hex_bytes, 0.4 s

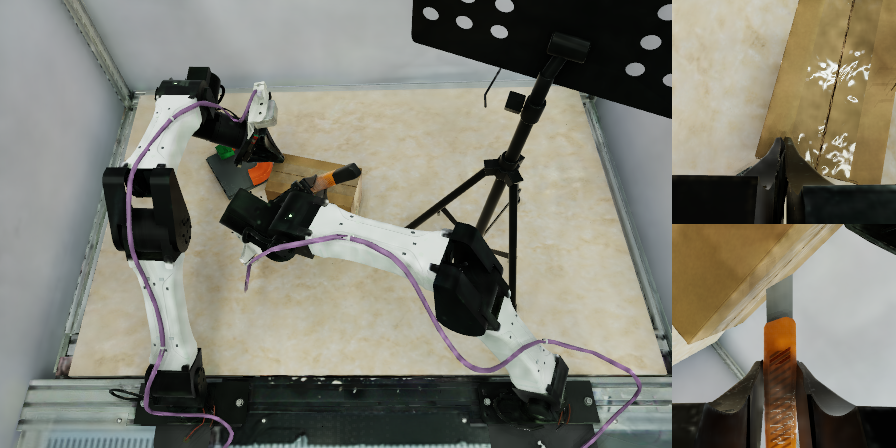R -65 765 499, 7 60 79, -58 -62 52, 23. L -142 813 607, 87 48 2, 1 3 -100, 0. Camera 950, -3 87 48, 100 3 0

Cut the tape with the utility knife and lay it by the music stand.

70C7E78D666F9AD657FFF8038008017FB805803FF0
